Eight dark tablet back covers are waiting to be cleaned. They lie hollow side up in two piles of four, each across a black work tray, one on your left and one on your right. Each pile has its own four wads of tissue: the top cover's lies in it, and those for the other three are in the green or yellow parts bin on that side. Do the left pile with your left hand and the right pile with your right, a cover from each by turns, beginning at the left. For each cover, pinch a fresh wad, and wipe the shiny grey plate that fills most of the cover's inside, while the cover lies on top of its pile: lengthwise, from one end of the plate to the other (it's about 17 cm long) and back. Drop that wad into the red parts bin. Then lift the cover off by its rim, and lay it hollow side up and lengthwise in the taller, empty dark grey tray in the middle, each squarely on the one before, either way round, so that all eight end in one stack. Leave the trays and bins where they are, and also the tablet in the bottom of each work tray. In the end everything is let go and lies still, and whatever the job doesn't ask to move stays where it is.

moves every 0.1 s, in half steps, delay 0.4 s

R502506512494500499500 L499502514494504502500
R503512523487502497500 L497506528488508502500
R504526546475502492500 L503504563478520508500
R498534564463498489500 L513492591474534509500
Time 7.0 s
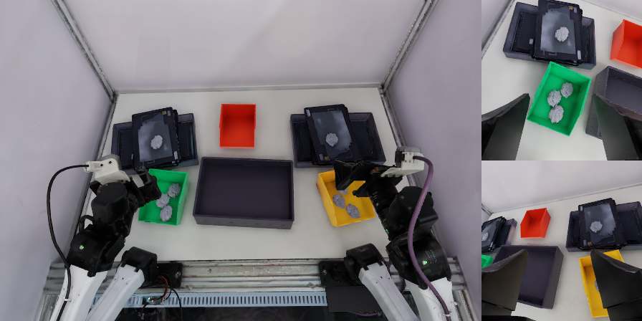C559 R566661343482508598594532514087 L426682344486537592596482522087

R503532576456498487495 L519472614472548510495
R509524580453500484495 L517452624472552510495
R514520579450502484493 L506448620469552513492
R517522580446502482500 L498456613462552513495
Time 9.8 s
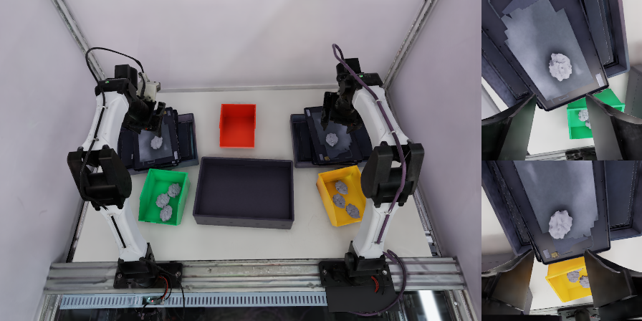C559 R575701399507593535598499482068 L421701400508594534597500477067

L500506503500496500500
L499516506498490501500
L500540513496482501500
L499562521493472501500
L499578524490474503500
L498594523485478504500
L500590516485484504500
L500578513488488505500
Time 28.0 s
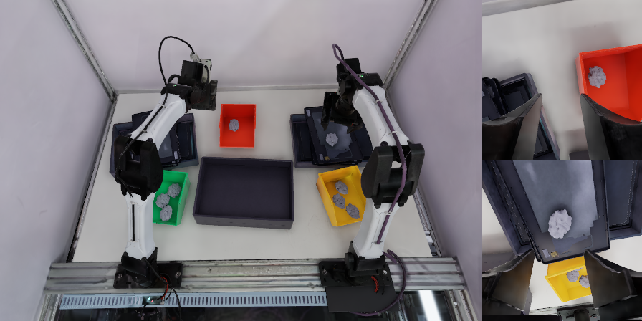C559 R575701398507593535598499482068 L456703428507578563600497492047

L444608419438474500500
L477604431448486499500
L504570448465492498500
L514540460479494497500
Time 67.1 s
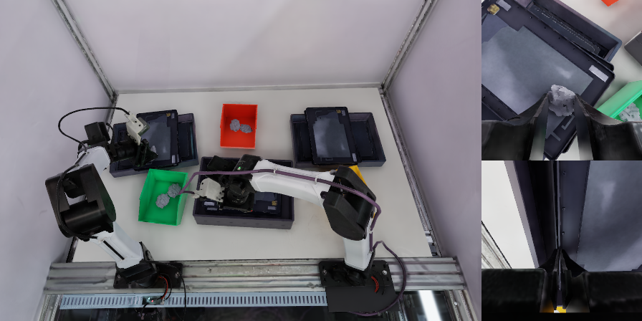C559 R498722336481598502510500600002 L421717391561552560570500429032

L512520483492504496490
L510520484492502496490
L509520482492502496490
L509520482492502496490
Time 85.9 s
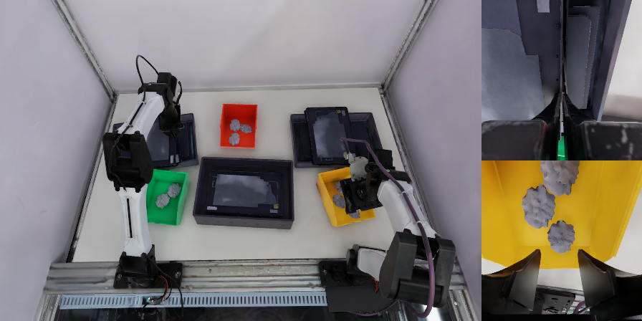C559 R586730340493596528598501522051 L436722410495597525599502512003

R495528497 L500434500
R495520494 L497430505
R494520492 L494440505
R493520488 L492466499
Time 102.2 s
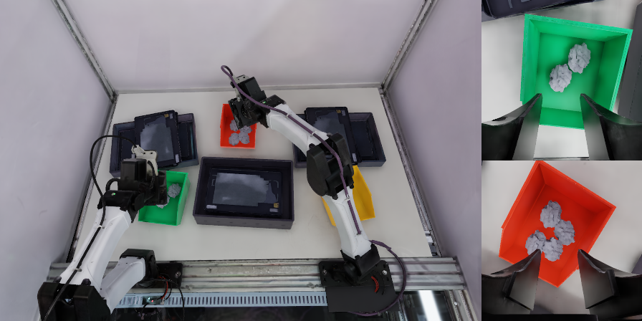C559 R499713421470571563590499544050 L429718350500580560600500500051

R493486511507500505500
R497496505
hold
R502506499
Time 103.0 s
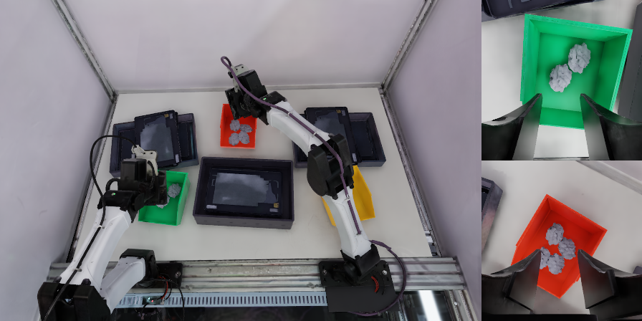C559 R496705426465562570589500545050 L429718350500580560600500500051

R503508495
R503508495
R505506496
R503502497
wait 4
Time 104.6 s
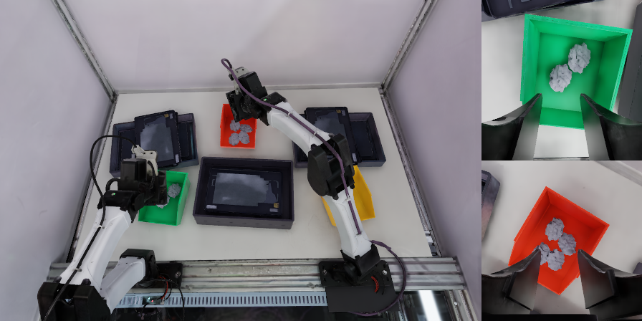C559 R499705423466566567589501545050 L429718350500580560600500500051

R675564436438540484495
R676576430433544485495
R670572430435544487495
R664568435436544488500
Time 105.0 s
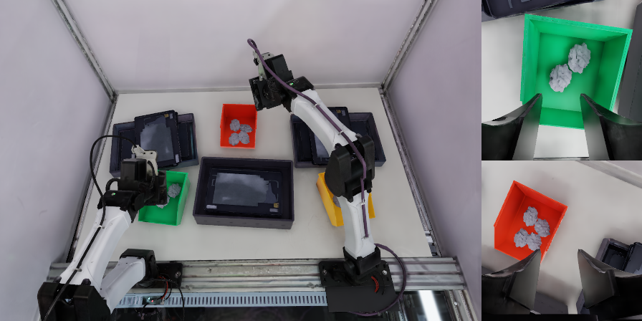C559 R522694421476572565594502533050 L429718350500580560600500500051

R624582447440534490500
R590598455444524492500
R543602462452512493500
R512592467461506496500
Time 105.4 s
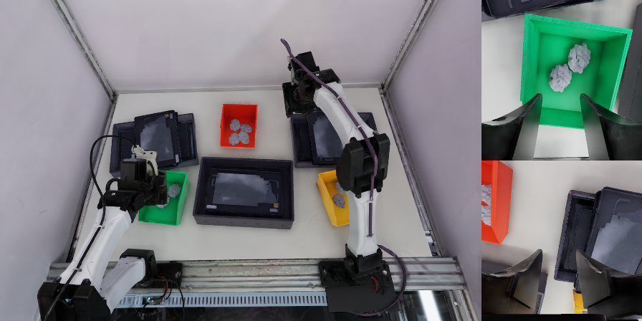C559 R552703413495590543600502508045 L429718350500580560600500500051

R492560478476502499500
R486536486487502500500
R481522490493502501500
R478524489494502499500
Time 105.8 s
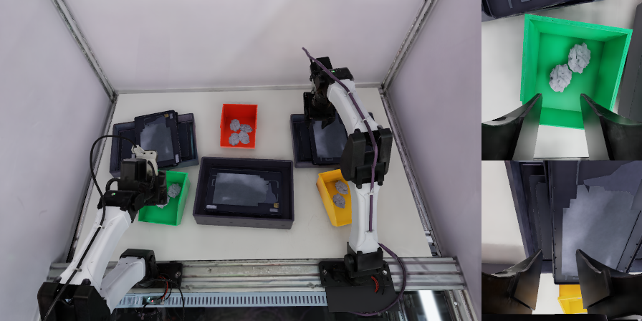C559 R561717410501597525600499500045 L429718350500580560600500500051

R483524488494502499500
R488520489494502499500
R495512494
R499506496
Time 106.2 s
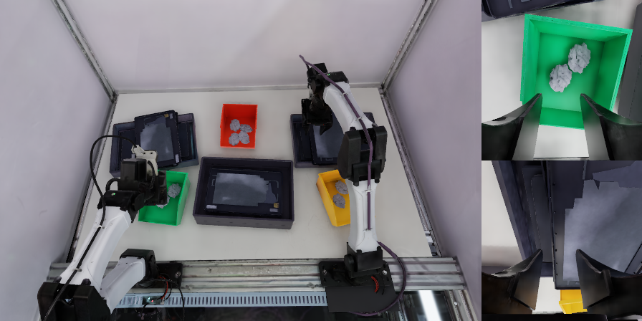C559 R560720409500598522600500500045 L429718350500580560600500500051

R498506494
R498506494
R498506494
R498506494
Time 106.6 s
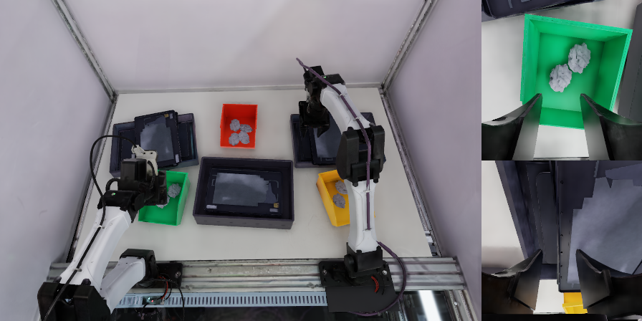C559 R558722408500598521600500500045 L429718350500580560600500500051

R498506494
R499506496
R501506494
R502506496
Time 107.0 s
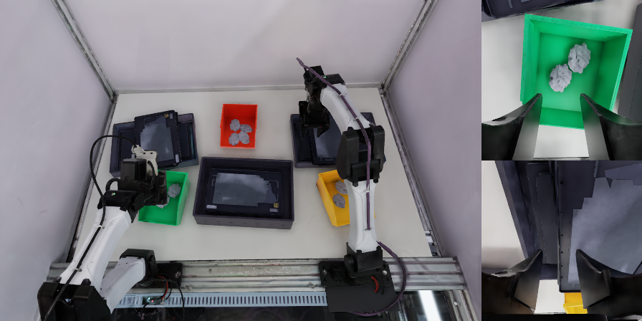C559 R558722408500598521600500499045 L429718350500580560600500500051

R502506496
R502506496
R502504496
hold
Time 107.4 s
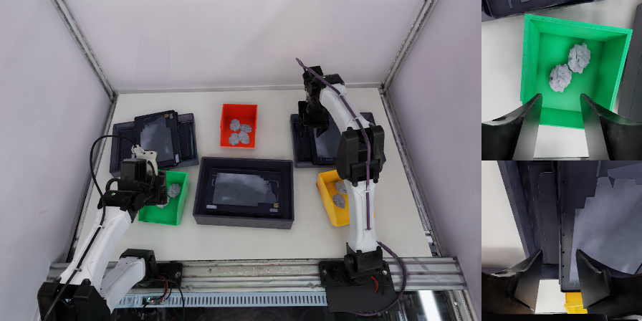C559 R558722408500598521600500499045 L429718350500580560600500500051

hold
hold
R500500500500500500460 L501512504497500500500
R500500500500500500460 L501526507
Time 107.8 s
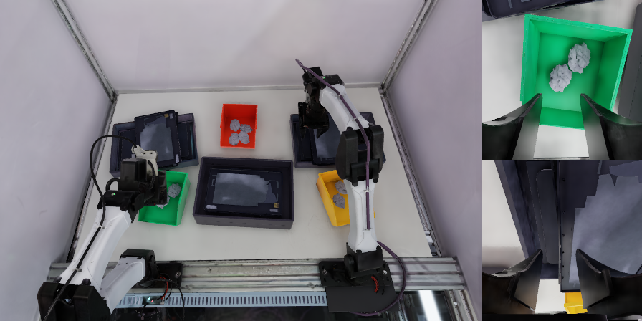C559 R558723407501598519600500499045 L429718350500580560600500500051

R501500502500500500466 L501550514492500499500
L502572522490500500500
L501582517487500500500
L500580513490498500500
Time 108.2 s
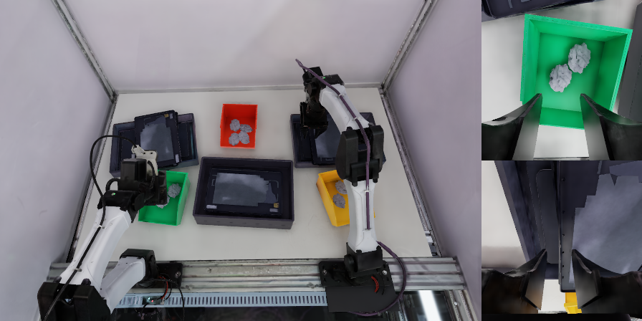C559 R558723407501598519600500499003 L429718350500580560600501500051

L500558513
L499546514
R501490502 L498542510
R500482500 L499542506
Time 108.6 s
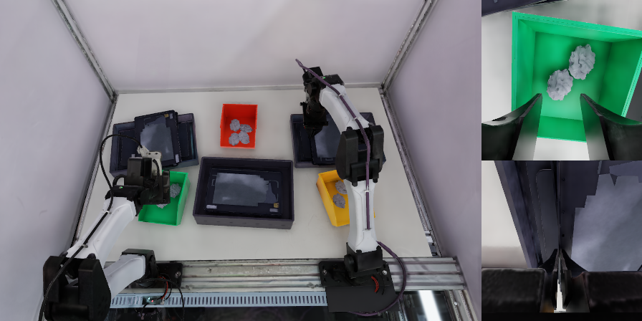C559 R558723407501598519600500499002 L429728353499585553600501499051

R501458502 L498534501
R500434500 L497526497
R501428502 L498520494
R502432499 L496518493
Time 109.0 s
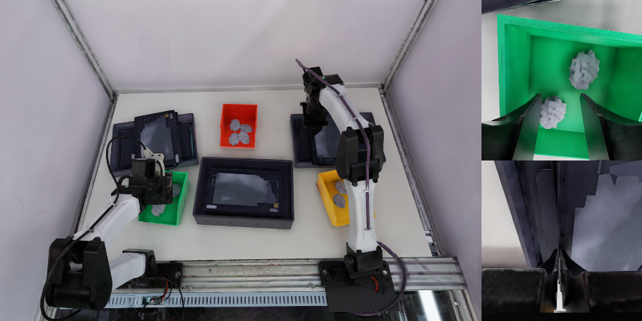C559 R558723407501598519600499499002 L429732355500584554600501499051

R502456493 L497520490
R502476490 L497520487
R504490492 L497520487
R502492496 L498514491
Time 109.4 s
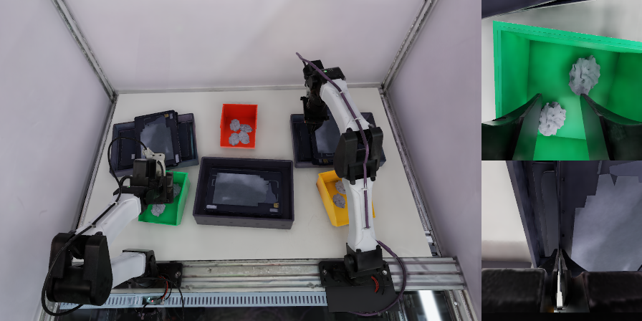C559 R557714409500598520600500499002 L430733356500583556600501499051

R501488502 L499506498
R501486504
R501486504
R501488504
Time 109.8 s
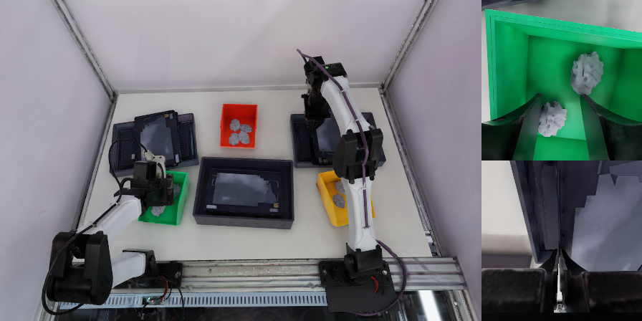C559 R558713407501599517600500499002 L429735355499584554600501500051

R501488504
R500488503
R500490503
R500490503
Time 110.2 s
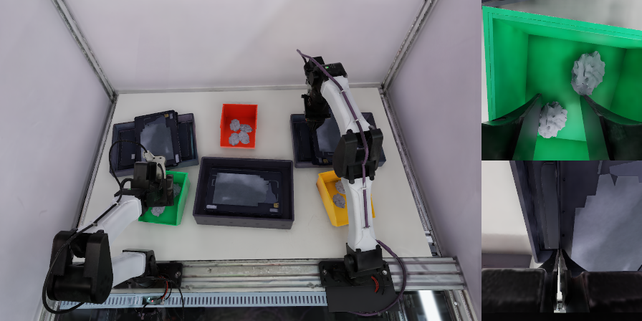C559 R558713407501598517600500499002 L429735355499584554600501500051

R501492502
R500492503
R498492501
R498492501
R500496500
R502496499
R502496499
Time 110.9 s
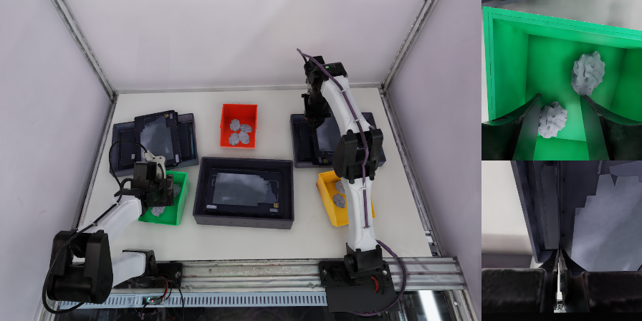C559 R558712408500598518600500499002 L429735355499584554600501500051

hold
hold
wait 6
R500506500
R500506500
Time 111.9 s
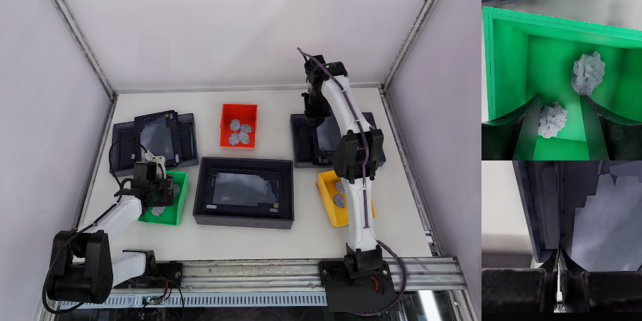C559 R558712408500598519600500499002 L429735355499584554600501500051

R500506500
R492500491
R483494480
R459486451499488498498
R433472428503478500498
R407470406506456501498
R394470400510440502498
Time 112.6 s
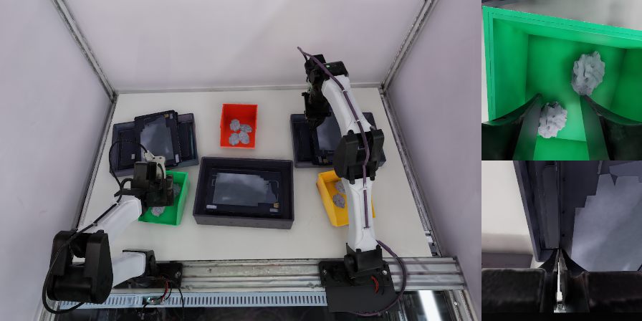C559 R558712406501598518600500499002 L429735355499584554600501500051

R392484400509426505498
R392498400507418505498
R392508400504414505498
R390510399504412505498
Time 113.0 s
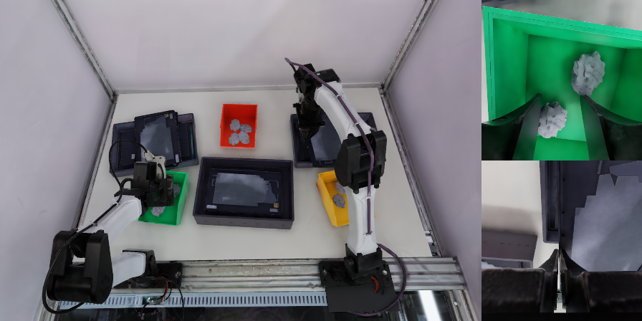C559 R547708391499599515599499515002 L429735355499584554600501500051

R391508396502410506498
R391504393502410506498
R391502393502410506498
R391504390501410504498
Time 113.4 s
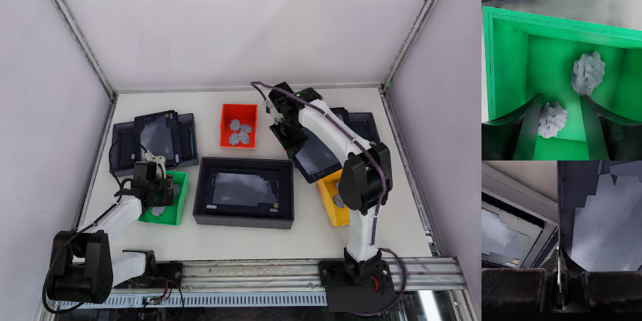C559 R531707372492599515585499553002 L429735355499584554600501500051

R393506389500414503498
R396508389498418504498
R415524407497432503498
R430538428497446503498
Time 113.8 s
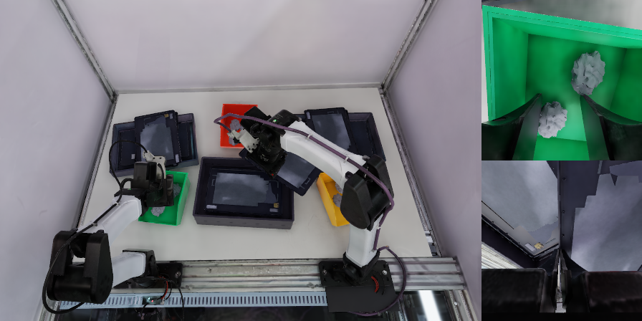C559 R513707352484598510549499587002 L429735355499584554600501500051

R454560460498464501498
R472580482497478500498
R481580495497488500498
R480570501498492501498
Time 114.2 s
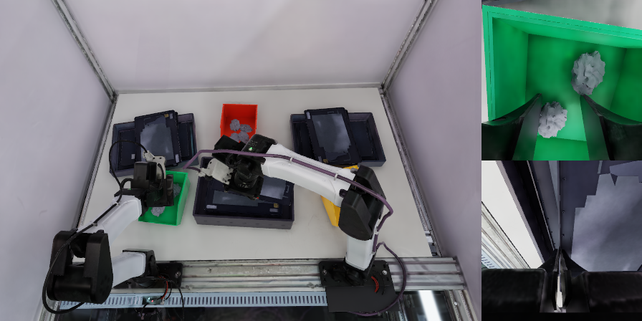C559 R501708336481598504516499599002 L429735355499584554600501500051

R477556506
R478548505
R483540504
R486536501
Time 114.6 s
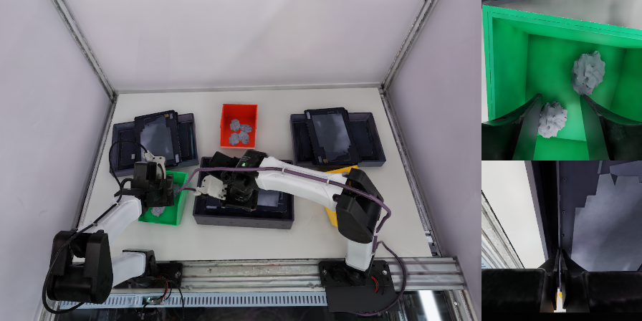C559 R500716335481598503512499599002 L429735355499584554600501500051

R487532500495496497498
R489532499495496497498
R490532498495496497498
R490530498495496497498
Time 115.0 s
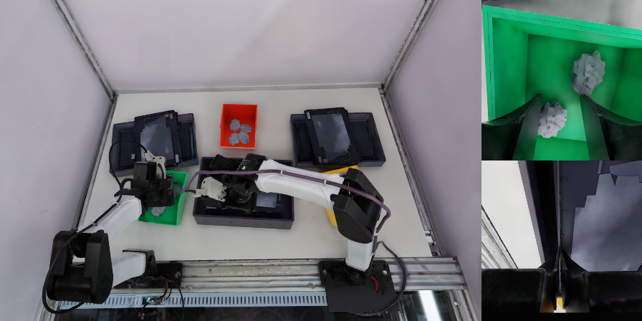C559 R499717335479598504511498599002 L429735355499584554600501500051

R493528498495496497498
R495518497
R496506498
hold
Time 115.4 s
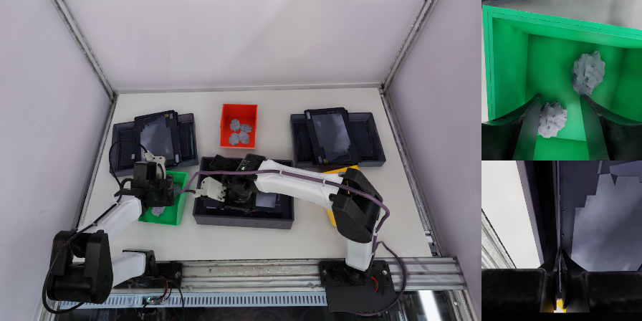C559 R498720335480598503511499599002 L429735355499584554600501500051

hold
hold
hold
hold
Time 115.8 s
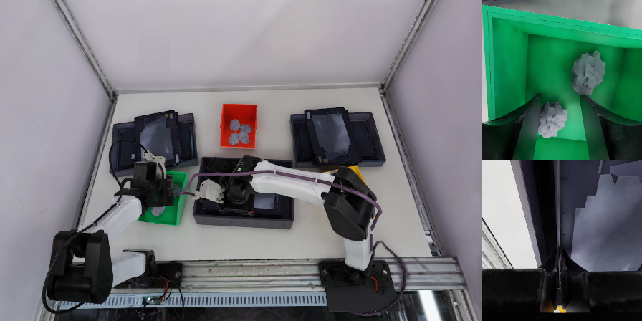C559 R498722335481598502510500600002 L429735355499584554600501500051

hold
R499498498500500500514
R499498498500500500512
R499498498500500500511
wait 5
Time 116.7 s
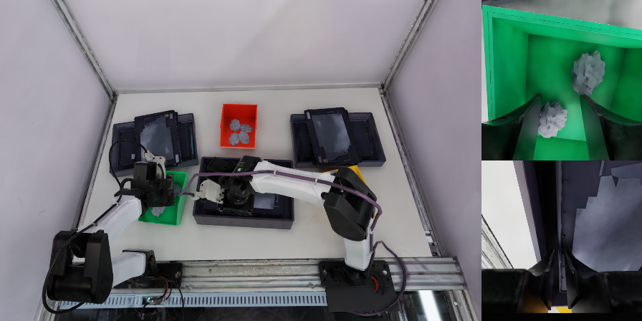C559 R498721335481598501509501600014 L429735355499584554600501500051

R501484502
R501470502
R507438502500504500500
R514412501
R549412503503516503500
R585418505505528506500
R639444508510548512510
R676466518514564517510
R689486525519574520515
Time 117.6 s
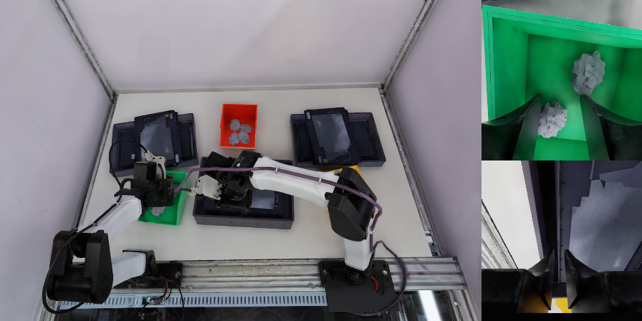C559 R496713336478598502509500600014 L429735355499584554600501500051

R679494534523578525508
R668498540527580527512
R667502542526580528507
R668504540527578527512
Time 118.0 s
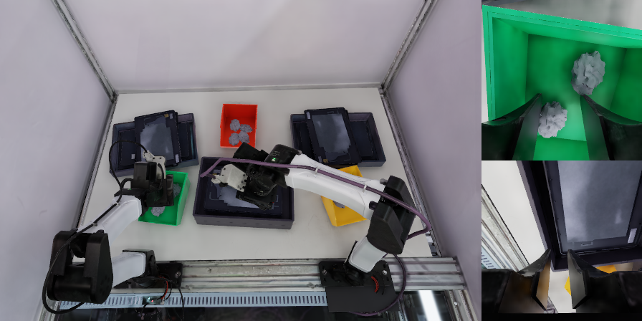C559 R523706336472595514537497593027 L429735355499584554600501500051

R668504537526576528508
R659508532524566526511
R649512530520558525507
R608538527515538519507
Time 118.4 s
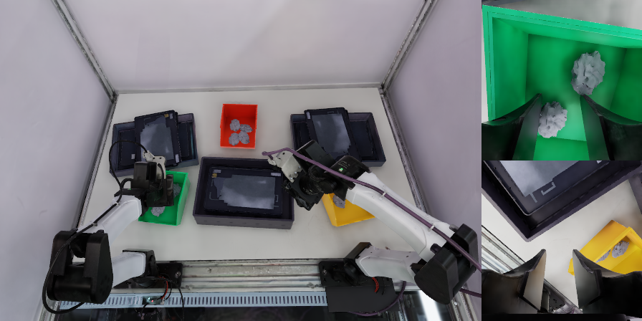C559 R548705340471589535569494572038 L429735355499584554600501500051

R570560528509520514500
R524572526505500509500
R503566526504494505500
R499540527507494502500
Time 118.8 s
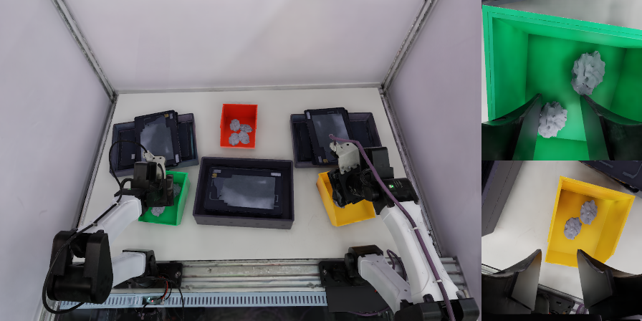C559 R576706344482581556594497534049 L429735355499584554600501500051

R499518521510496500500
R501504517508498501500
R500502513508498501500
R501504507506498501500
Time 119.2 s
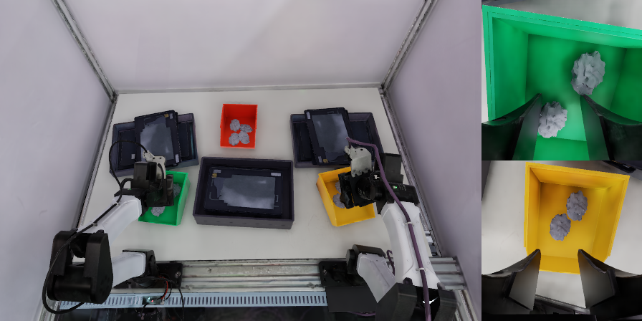C559 R578717345480582553594502533051 L429735355499584554600501500051

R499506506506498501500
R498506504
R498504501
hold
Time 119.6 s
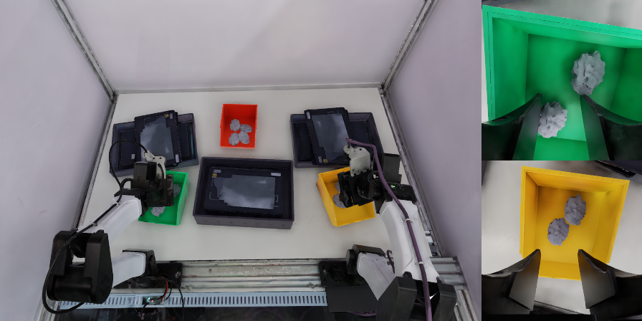C559 R578717347480581556594500534051 L429735355499584554600501500051

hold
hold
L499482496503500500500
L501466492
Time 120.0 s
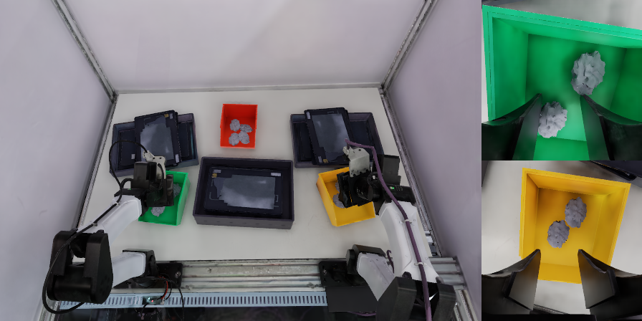C559 R578717347479580557594500535051 L429735355499584554600501500051

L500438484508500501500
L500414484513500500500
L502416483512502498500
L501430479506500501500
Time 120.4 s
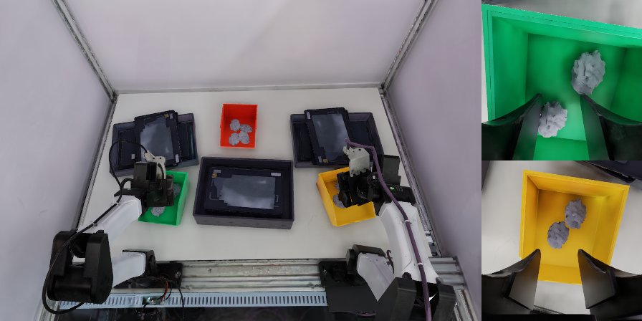C559 R578717348479579557594500535051 L429734354499584554600501500051

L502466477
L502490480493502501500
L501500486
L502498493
